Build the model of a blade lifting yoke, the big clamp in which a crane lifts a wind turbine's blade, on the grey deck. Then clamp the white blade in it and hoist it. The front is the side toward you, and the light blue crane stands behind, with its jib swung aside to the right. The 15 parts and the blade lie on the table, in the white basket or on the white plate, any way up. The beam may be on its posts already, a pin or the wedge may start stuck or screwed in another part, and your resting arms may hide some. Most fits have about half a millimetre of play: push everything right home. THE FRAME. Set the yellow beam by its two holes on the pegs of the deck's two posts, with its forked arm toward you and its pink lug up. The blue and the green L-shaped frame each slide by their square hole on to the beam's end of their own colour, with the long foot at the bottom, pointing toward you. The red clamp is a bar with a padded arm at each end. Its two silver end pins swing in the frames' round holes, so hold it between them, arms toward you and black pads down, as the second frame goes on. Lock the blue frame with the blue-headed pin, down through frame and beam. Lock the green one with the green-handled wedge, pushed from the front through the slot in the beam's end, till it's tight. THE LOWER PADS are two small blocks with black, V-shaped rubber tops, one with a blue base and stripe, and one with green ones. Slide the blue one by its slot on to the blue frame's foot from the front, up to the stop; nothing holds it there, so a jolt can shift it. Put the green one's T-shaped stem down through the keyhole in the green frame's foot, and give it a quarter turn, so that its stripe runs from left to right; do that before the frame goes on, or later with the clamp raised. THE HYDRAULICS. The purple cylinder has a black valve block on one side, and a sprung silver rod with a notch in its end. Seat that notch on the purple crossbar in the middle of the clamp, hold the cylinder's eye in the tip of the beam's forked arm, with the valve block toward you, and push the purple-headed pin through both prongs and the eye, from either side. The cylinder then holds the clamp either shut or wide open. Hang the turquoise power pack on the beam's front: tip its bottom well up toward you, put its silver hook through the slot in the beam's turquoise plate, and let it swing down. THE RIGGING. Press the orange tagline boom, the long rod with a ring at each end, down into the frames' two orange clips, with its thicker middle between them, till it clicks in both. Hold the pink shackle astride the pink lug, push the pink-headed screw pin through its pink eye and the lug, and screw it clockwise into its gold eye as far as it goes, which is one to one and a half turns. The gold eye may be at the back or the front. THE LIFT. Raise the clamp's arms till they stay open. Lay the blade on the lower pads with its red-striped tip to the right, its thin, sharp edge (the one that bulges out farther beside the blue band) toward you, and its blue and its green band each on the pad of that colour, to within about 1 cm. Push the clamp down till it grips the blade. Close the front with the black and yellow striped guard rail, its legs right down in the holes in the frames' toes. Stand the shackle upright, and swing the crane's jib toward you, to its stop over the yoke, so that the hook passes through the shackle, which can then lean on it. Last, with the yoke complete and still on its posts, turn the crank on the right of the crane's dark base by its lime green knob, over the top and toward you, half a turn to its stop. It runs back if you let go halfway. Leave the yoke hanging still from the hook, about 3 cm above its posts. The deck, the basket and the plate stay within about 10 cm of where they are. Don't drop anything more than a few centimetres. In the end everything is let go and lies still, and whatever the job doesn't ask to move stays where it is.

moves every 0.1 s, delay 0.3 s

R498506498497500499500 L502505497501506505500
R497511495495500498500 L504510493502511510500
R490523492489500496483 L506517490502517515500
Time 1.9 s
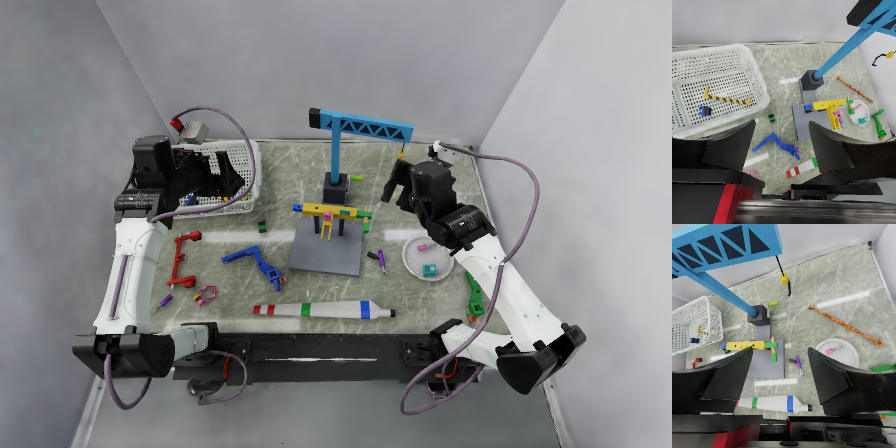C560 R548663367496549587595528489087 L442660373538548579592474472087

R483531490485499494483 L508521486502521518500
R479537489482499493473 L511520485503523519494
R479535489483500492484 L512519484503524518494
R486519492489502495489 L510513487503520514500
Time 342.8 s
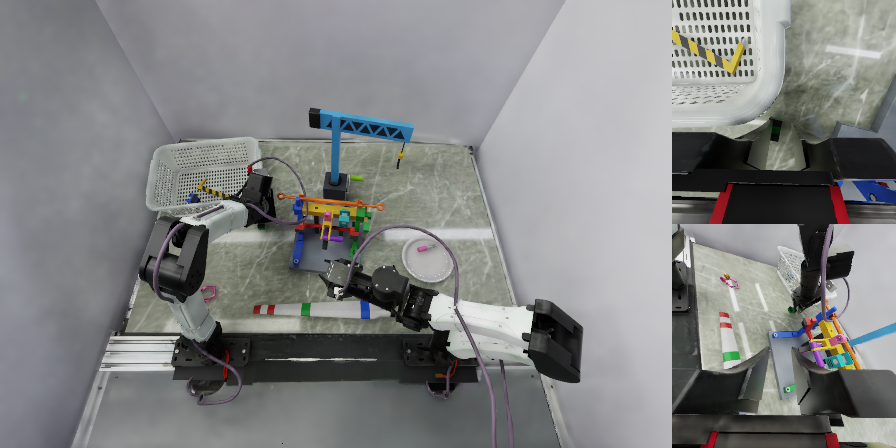C560 R498692328412517544533456583036 L451729388494579561599497513033

L499508491496501500500
L500503495
hold
hold
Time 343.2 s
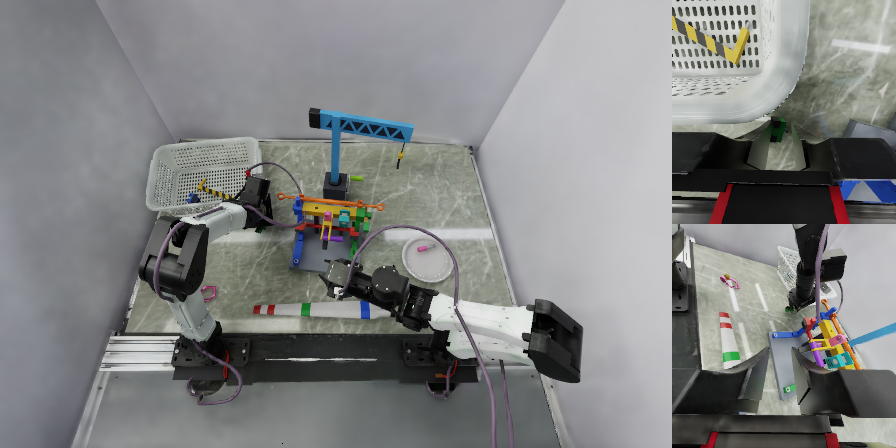C560 R498692328412517544533456583036 L448733385492582557599500514033

L500498501
L500498501
L500498501
L500498501
L500498501
L500498501
L500498501
L500498501
L500498501
L500498501
L500498501
L500498501
L500498501
L500498501
L500498501500500500467
L500498501500500500467
L500498501500500500474
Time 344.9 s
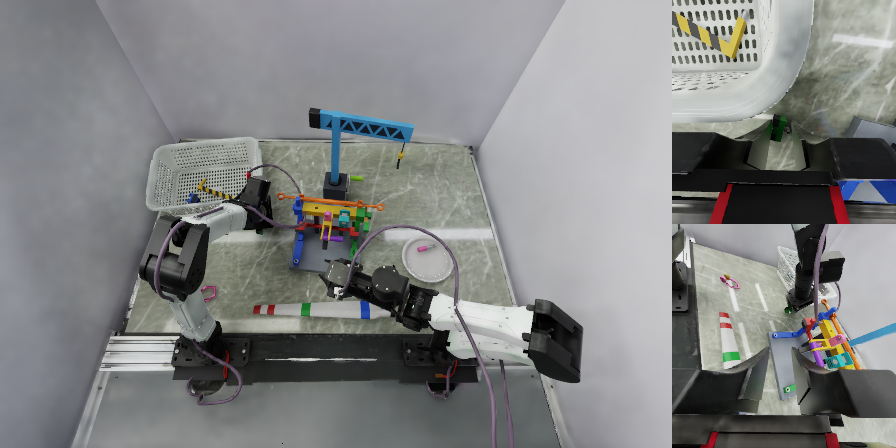C560 R498692328412517544533456583036 L448734384493583556599500513033

L500498501500500500474
L500498501500500500474
L500498501
L500498501
L500498501
L500498501
L500498502
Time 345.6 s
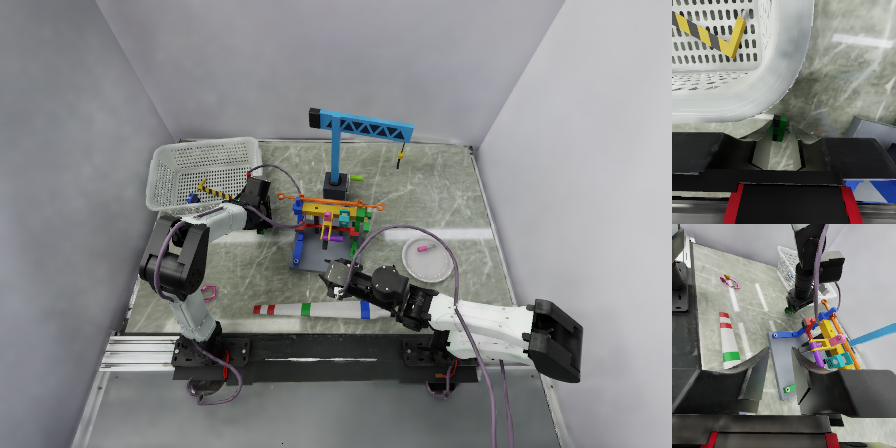C560 R498692328412517544533456583036 L448734384493583555599500513027

L501498502
L500498503
L501498503
L501498503
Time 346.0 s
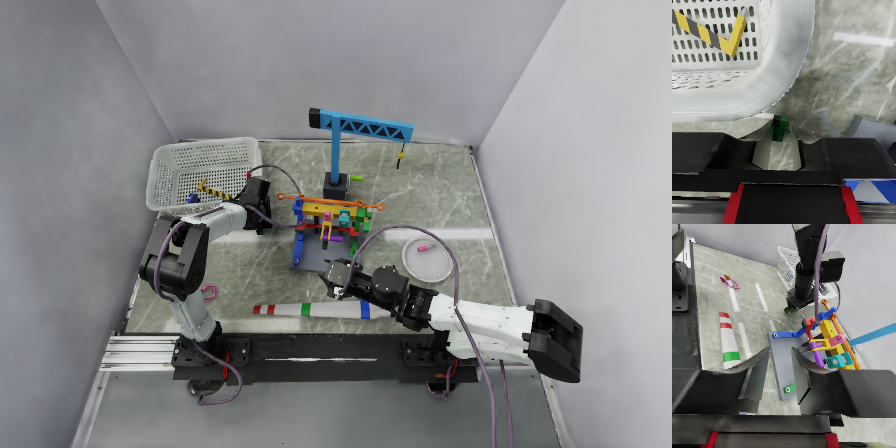C560 R498692328412517544533456583036 L448734383493583555599500513027

L501499503
L501499502
L501499502
L501499502
L501499502
L501499502
L501499502
L501499502
L500499502
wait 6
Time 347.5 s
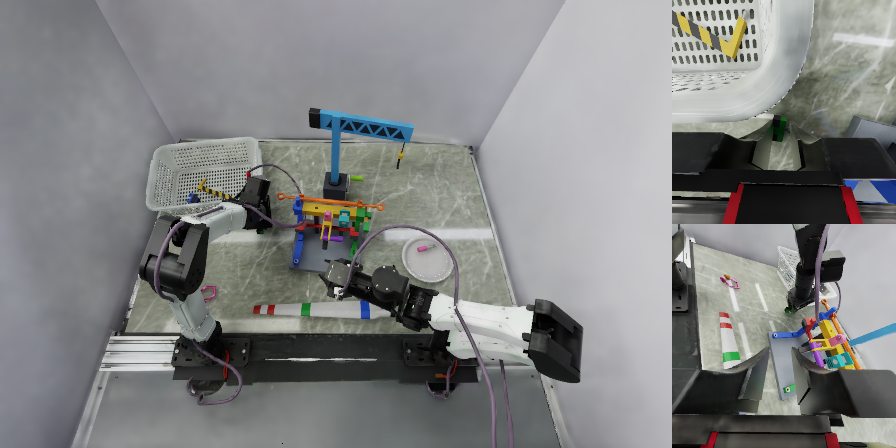C560 R498692328412517544533456583036 L448734384493583555599500513027

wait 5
L500501500500500500516
L500501500500500500516
L500500500500500500515
hold
hold
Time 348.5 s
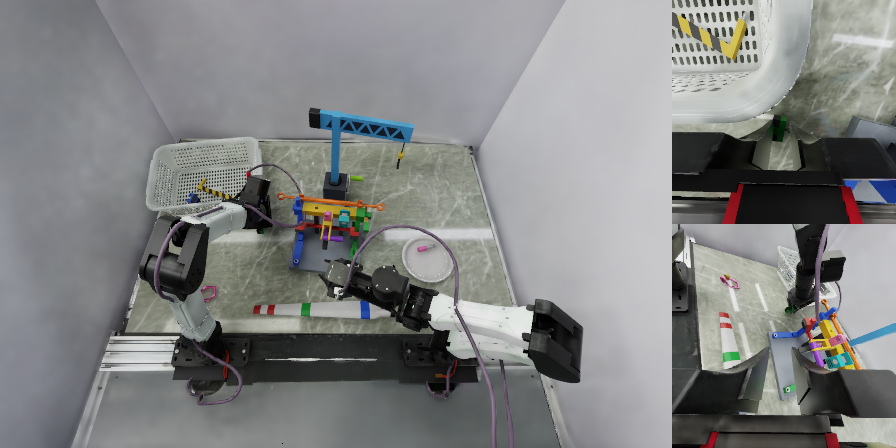C560 R498692328412517544533456583036 L448733384493583555599500513033

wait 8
L501501500501501500500
L501501501503503500500
L502502500504505500500
L502504498505507500500
L501507494504509500500
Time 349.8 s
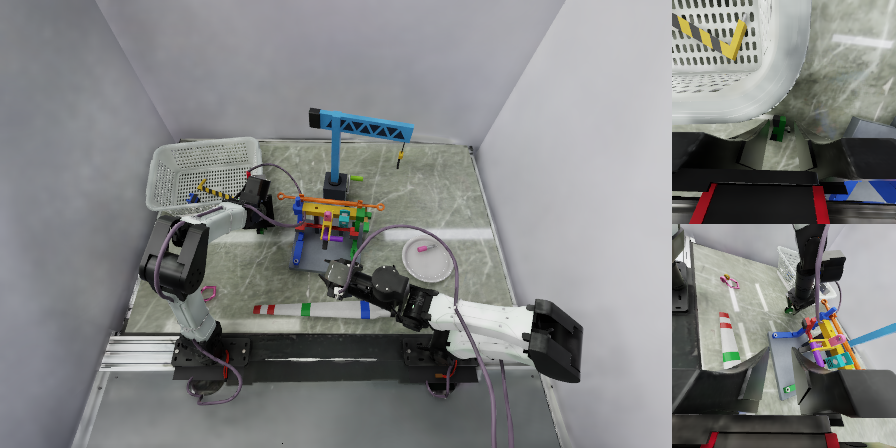C560 R498692328412517544533456583036 L448733384493583556599500513041

L501507493504510500500
L501506494504510500500
L501506495505509500500
L501505495504507500500
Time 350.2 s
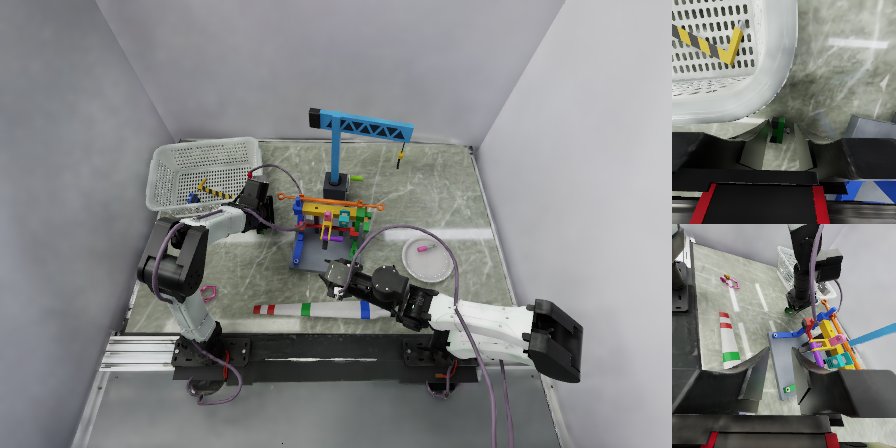C560 R498692328412517544533456583036 L449734385496580560600500507041

L501505495503506500500
L501504496501504500500
L501503496
L500504496
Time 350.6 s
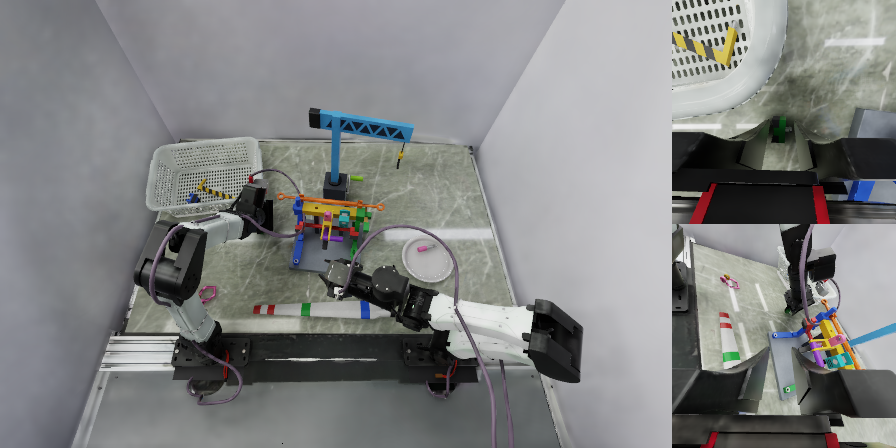C560 R498692328412517544533456583036 L448735384500578563600500500041

L500504495
L500504495
L500504495
L500503497
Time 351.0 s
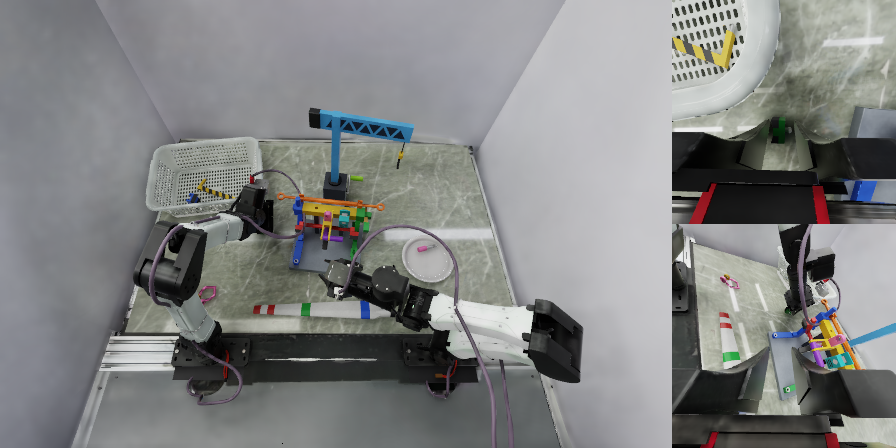C560 R498692328412517544533456583036 L449735384501577564600501498041

hold
hold
hold
hold
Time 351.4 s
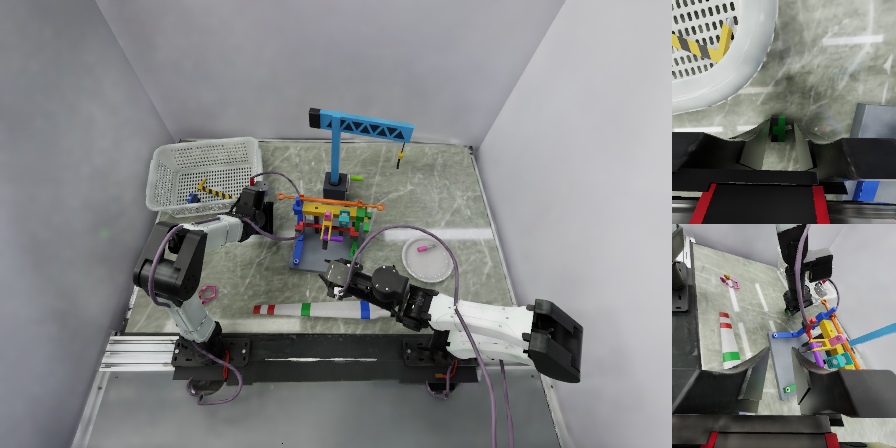C560 R498692328412517544533456583036 L449736383502577563600500497041

hold
L500500499500500500460
L500500499500500500460
L500500499500500500473
L500500500500500500473
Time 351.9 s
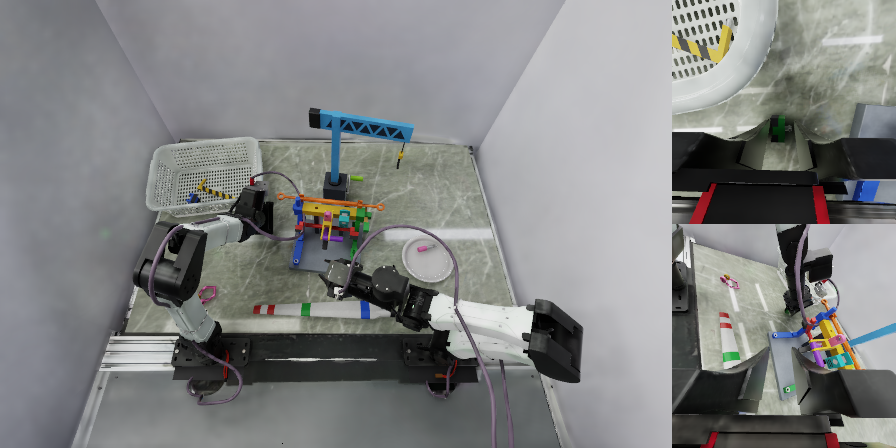C560 R498692328412517544533456583036 L449736383502577563600500497034

L500500500500500500473
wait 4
R503501501502502500500 L501497495499500500490
R506502502505504499500 L502494490497500500490
R509503499509508497507 L502487486496499500490
R515506497513511495507 L503482481494498500490
R518511492517514492508 L501486481492496499490
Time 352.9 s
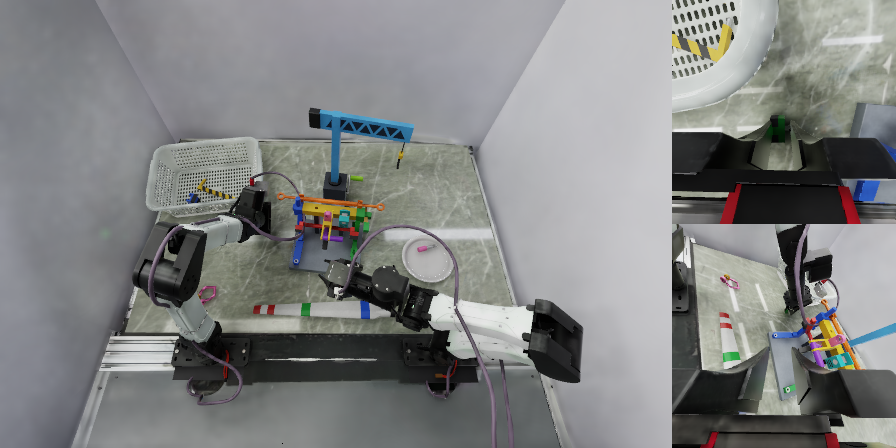C560 R498692327412517544533456583036 L448735383502577564600500497028

R521515492519517491500 L499490483490494498490
R515516491521518490507 L500494485488493497490
R511517493522519490505 L500494485487492497490
R502521495522518489507 L501493481485491496490
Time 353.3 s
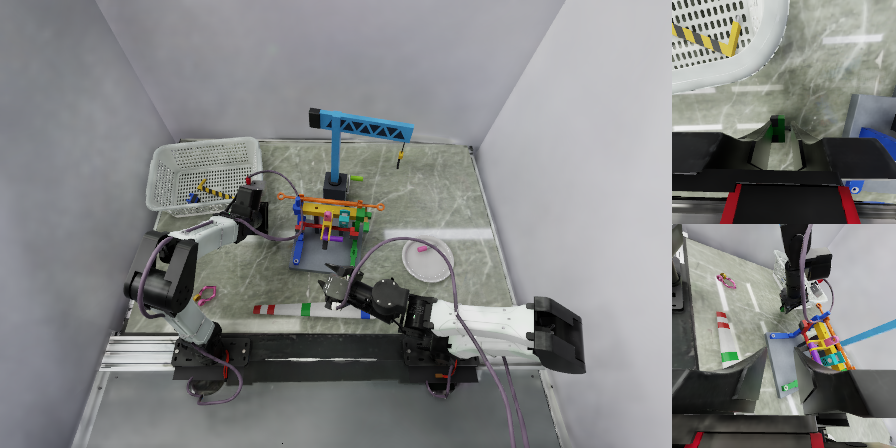C560 R498691323414513549535446576044 L447731379501579562600500498028

R496522497522517488500 L501493477483490495490
R490519500521516489506 L501492471480488494490
R485514501520514490500 L500491466478486494490
R480504503518513494500 L501490462476484494490
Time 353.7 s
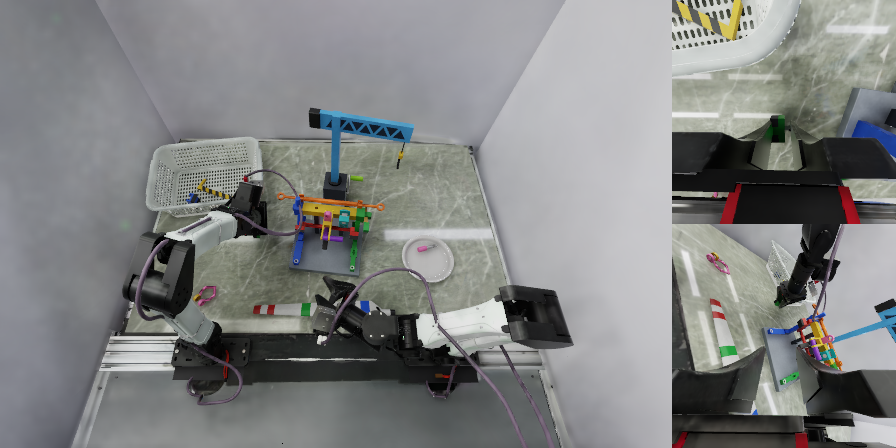C560 R496697316420511558534428560051 L447729375500584554600498504028

R477499503516511496500 L503489459474483493490
R479499504514510497500 L505489457473482493490
R482502504513509496500 L506489456472482493490
R487502503510507496500 L508491454471482493490
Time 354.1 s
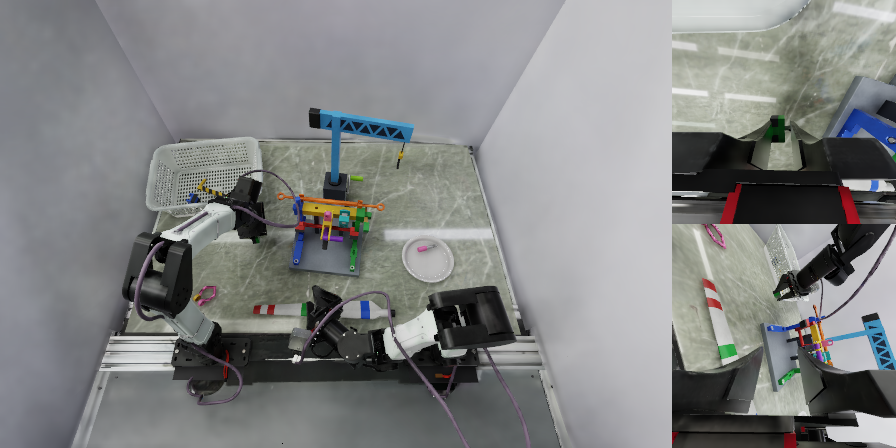C560 R489705314426510567527414542055 L448726368500592539599494515028

R490502503509506496500 L509493453470482494490
R494502502507505496500 L511495453470482494490
R495503502505505496500 L512495453469482494490
R499505502504504496500 L515494454469482494490
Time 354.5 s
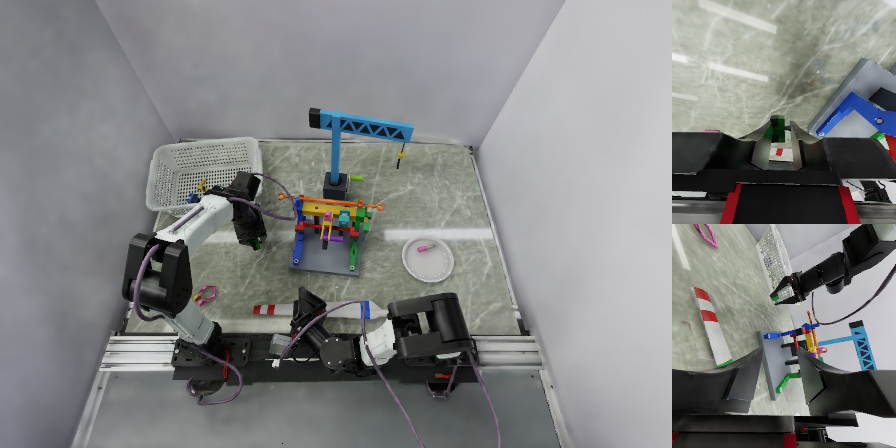C560 R481707314431504572526409531055 L450722359503598522595490531028

R502504502502503497500 L517492456469483494490
R504504502502502497500 L519491457469483494490
R504505502501502497500 L521490457469483494490
R504505502501502497500 L522490459469483494490
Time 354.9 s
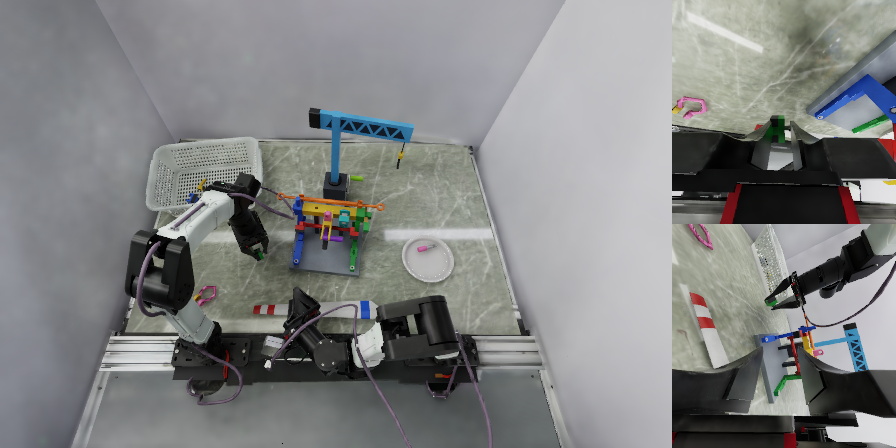C560 R478706314432501574526407526055 L453720349508600501588492546028

R504506502501502497500 L523489460469483494490
R504506502501502497500 L523489463468483494490
R503505501501501497500 L524488464468484494490
R503504501 L525488464467484494490
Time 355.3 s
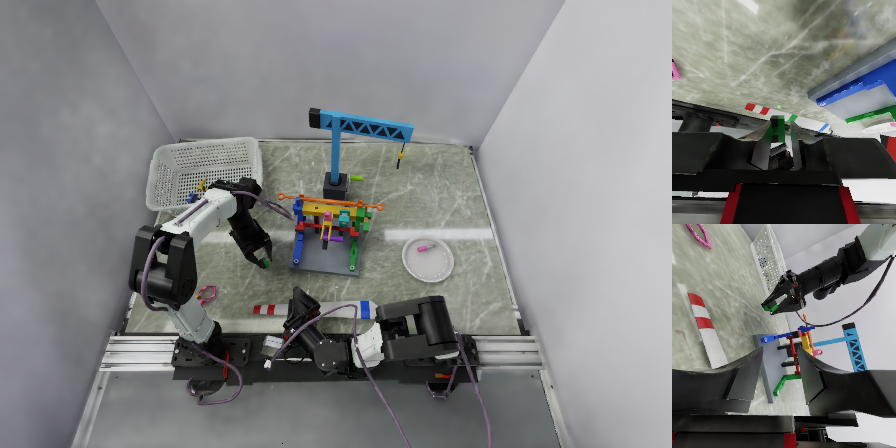C560 R479706314433501574527407525055 L458719341517597483580496559028

R502502500 L526487465467484495490
R502502500 L526487465467485495490
R502502500 L523488466468486496490
R501502500 L519489468470488497490
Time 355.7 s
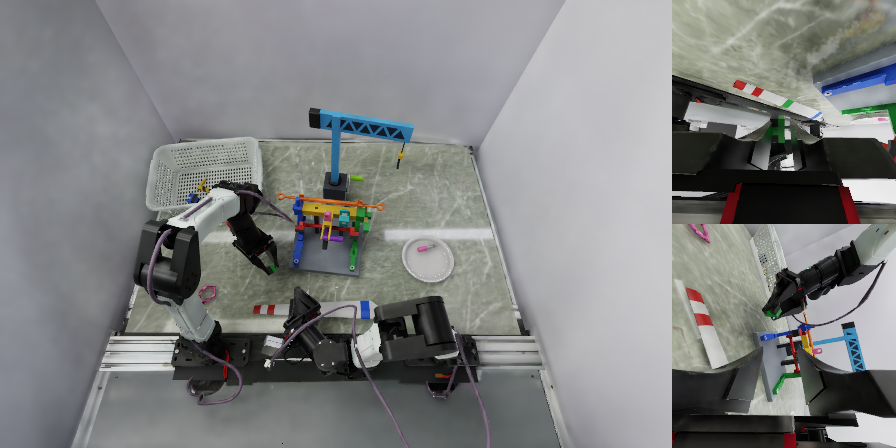C560 R479707314434502575525406524055 L464717335528591468571503570028

R501502500 L516489471472490498490
R501502500 L514489474474491499490
R501502500 L513490475474492499490
L512490476474492500490
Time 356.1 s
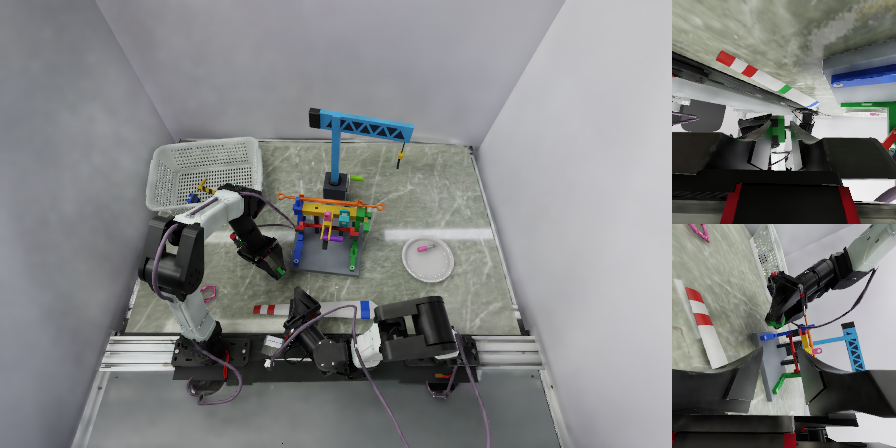C560 R479707314434502575525406524055 L469715331538582457564510576028

L511491477476493500490
L510491477477494500490
L510491477477494501490
L508492479479495501490
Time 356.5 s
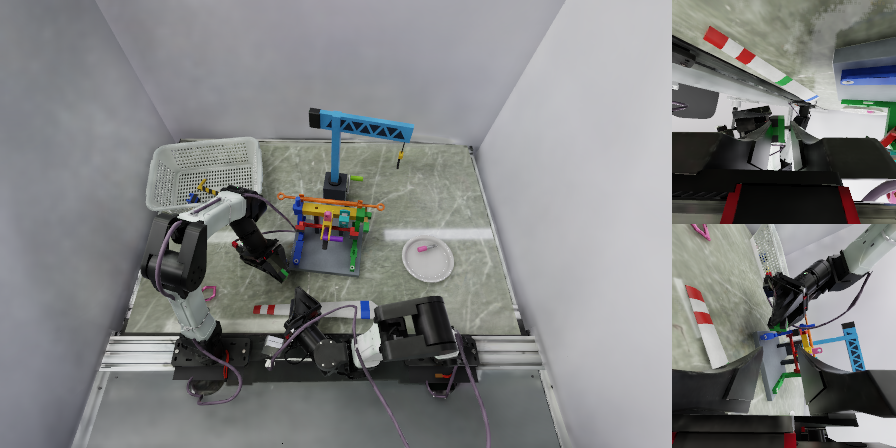C560 R479707314434502575525406524055 L472714329543576452560516579028

L506492481480496502490
L504493482482498502490
L503493483483498503490
L502493483483498503490
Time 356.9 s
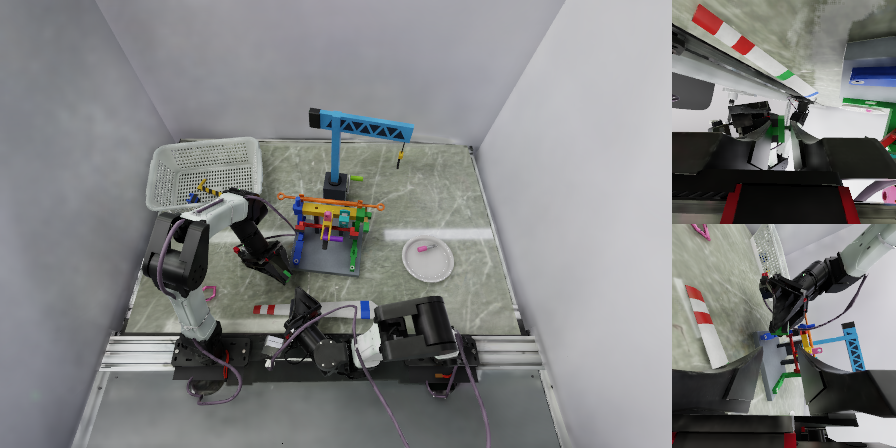C560 R479707314434502575525406524055 L474714327547572449557519580028

L502493483484498503490
L502493485485499503490
L501493487488499502490
L499493491492500502490
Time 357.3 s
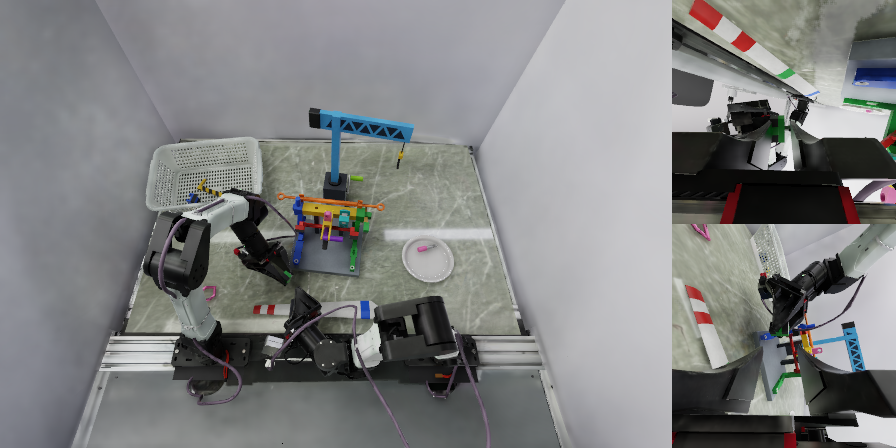C560 R479707314434502575525406524055 L475714326547570447556522580028

L498494495495500501490
L498496497
hold
hold
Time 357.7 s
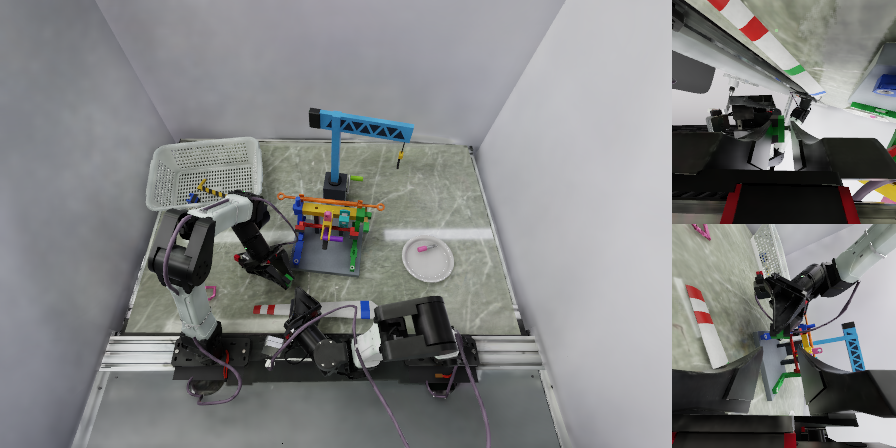C560 R479707314434502575524406524055 L475713323547565440555531577028

L500501502
L500501503
L500501503
L500501503
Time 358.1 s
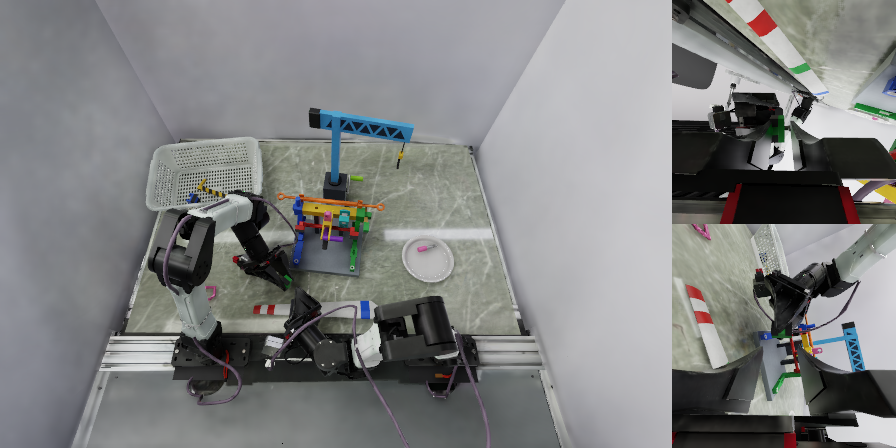C560 R479707314434502575524406524055 L475712322546564438555534576028

L500501503
L500500503
L500500502
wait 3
R497500504
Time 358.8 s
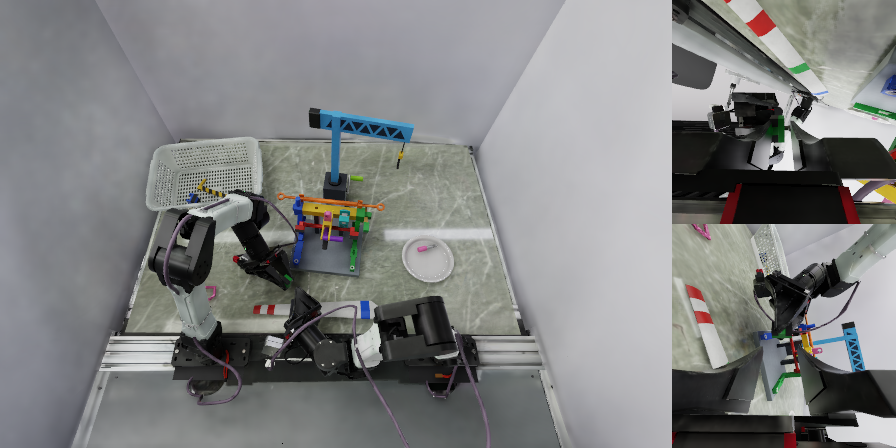C560 R479707314434502575524406524055 L475712323546564438555534576028

R495499507
R492499510499499501500
R489499512
R488498515
R486496515
R487495511499500503500
R487495510499500503500
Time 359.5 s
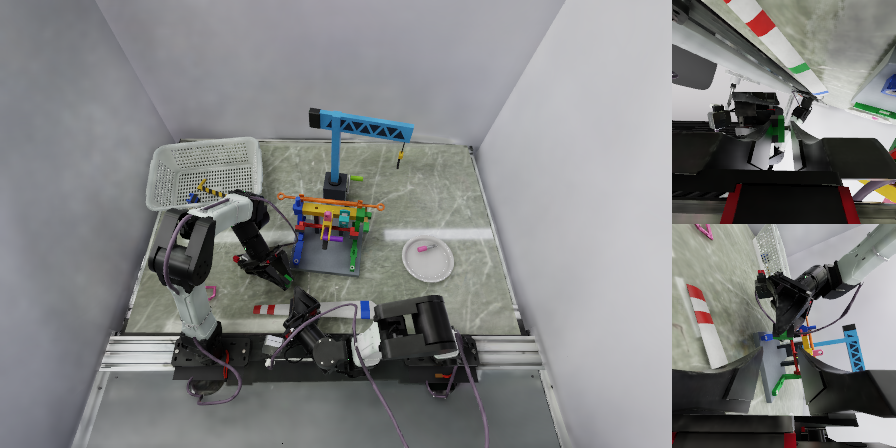C560 R479708316433503574523406524055 L475712323546564438555533576028

R488496510499500503500
R488496512499501503500
R488495513499501503500
R488494513499501504500
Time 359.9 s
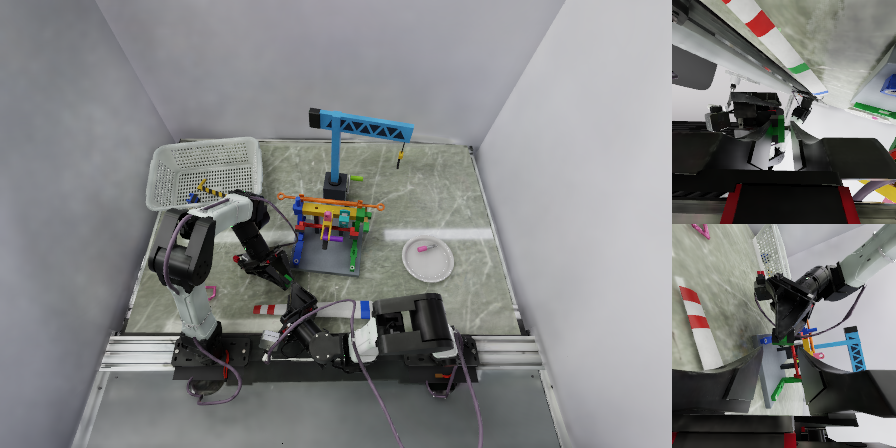C560 R477708318433503574522406525055 L475712323546564439555533576028

R490494510499501504500
R492495508499501503500
R493495506499501503500
R494495506500501503500
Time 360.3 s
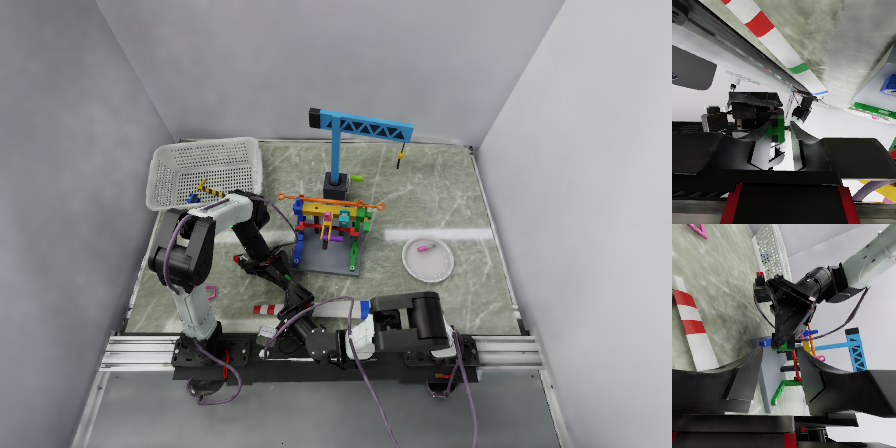C560 R475708320433504574522406525055 L475712323546564439555533576028

R494494506499501504500
R494494506499501504500
R495493505499500504500
R497495503
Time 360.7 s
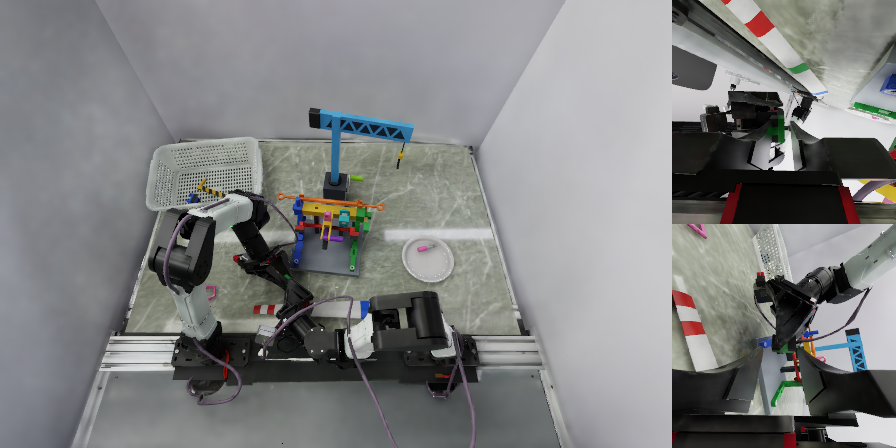C560 R474709321433504574522405524055 L475712323546564439555533576028

R499498501
hold
hold
hold
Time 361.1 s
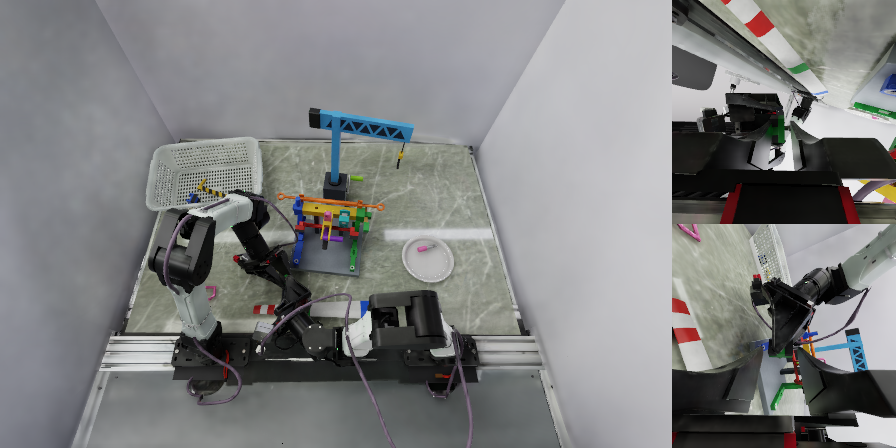C560 R473707322433503575524406525055 L475712323546564439555533576028

hold
R500499500500501501460
R500499500500501501460
R500498500500501501460
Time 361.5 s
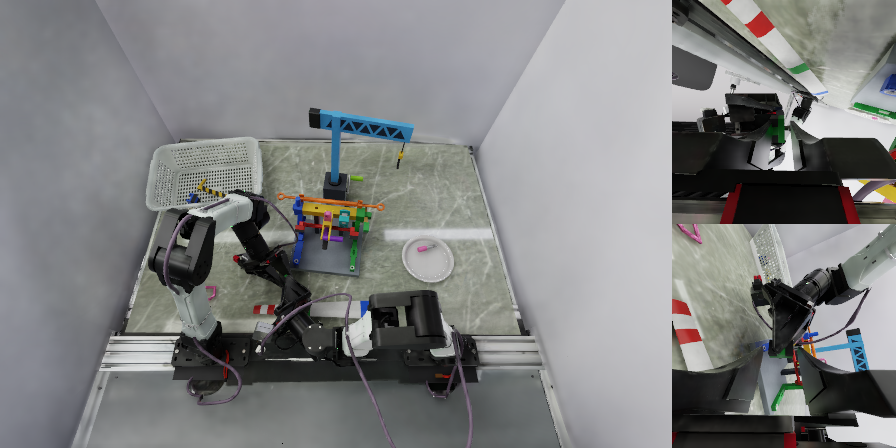C560 R473707322433503574524406525055 L475712323546564439556533576028

R500499500500500501465
R500499500500500501465
R500499500500500500465
hold
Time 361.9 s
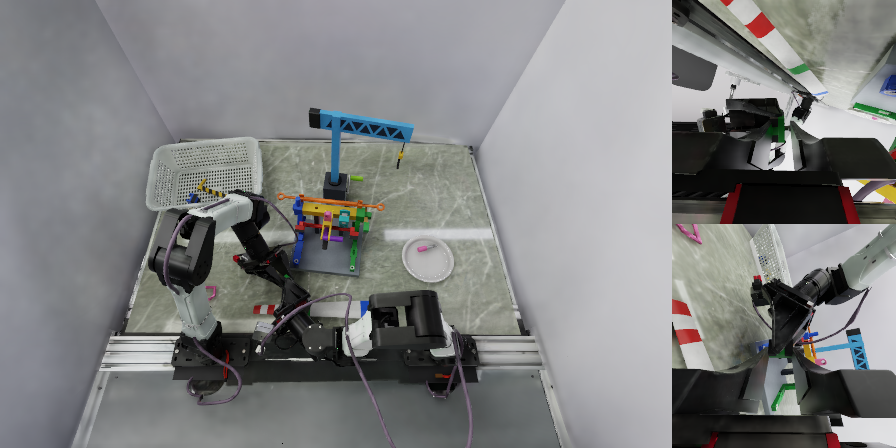C560 R473707322433503574524406525036 L475712323546564439556533576028

hold
hold
hold
L501500500500499500515
L501500500500499500515
L500500500500499500514
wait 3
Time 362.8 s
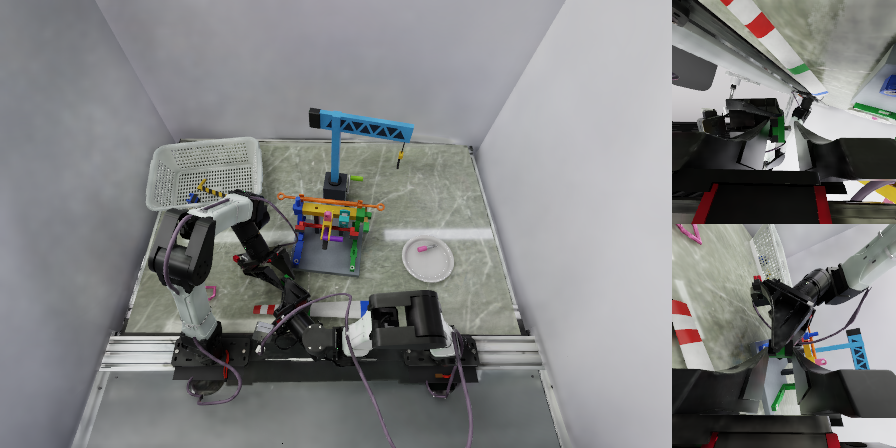C560 R473707322433503574524406525036 L475712323546564439556533576041

hold
hold
hold
hold
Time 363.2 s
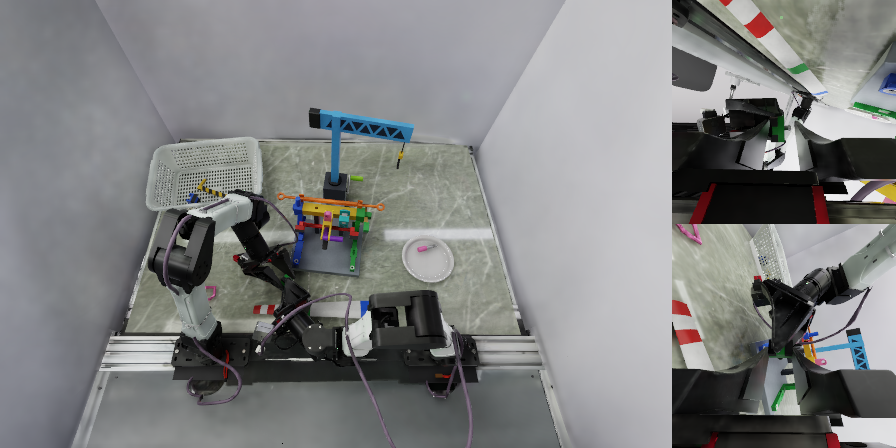C560 R473707322433503574524406525036 L475712323546565439556532577041

R505500498500501501490
R510500496499502502490
R516501494498502502490
R522502492497503502490
R529504492496504503490
R530504490495504504490
R539508493491507506490
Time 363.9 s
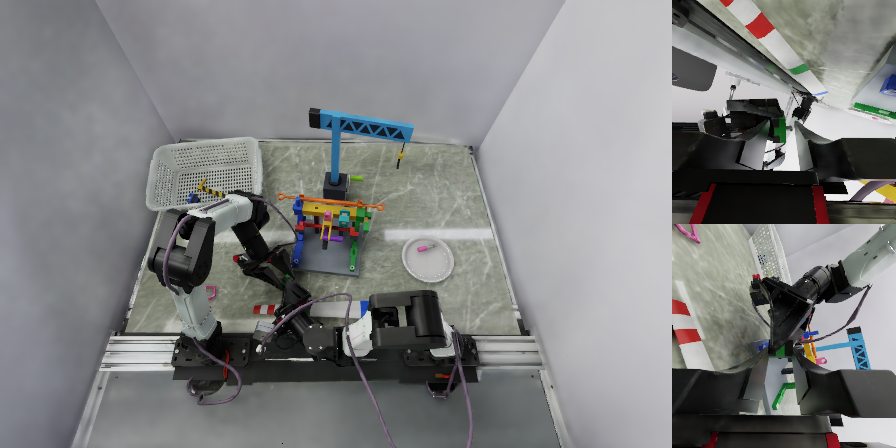C560 R474708322434503575525407526036 L475712323546565439556533577041

R546512496488510507490
R552514498486512509490 L497496501
R554517500485514510490 L494493502498501500500
R546519500488512507490 L494492502
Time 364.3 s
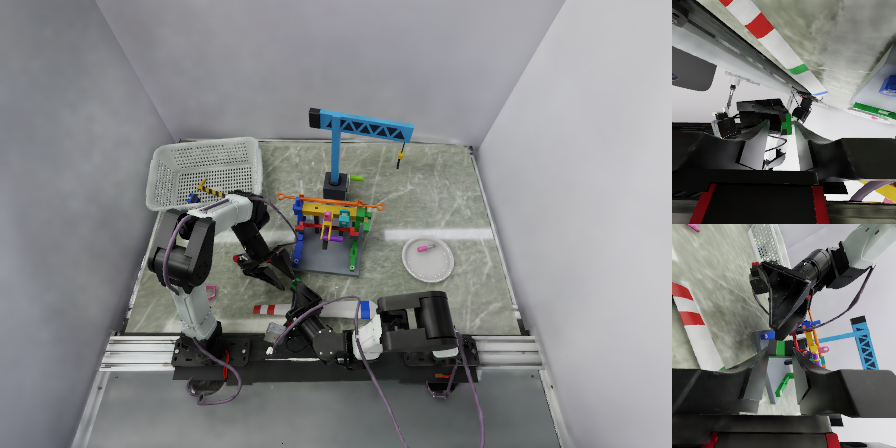C560 R482709320436504577530409530036 L475712323546565439555533577041

R547521502488513506490 L489485508
R549521503488513507490 L486481514
R541518502490511504490 L487483513
R542517504491512505490 L484488510501502502500
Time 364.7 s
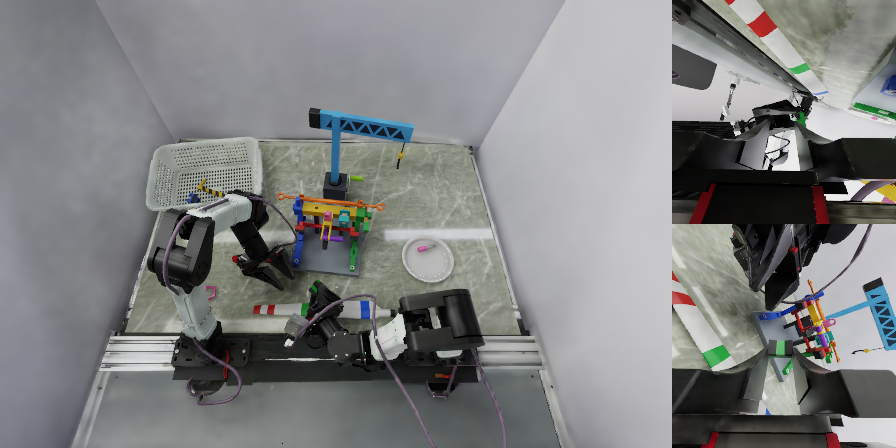C560 R494710320444508582544419538036 L475711323546564439555534577041

R544518505490514506490 L482492508501503504500
R550521507490515506490 L479496506507502506500
R551520509491516507490 L476498506514501507500
R549519509492516507490 L481503500520500509495
